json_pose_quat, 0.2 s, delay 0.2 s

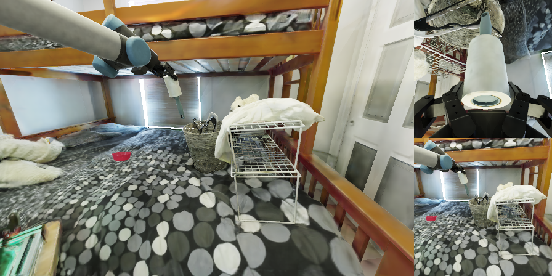R 347 -630 533, 18 -82 -55, 98 21 1, 60. Camera -396 -289 475, 76 -57 -30, -60 -80 -1
{"arm": {"position": [0.347, -0.630, 0.533], "rotation": [0.370, 0.556, 0.683, -0.296], "gripper": 0.060}}

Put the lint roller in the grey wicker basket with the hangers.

{"arm": {"position": [0.345, -0.669, 0.487], "rotation": [0.353, 0.576, 0.675, -0.298], "gripper": 0.020}}
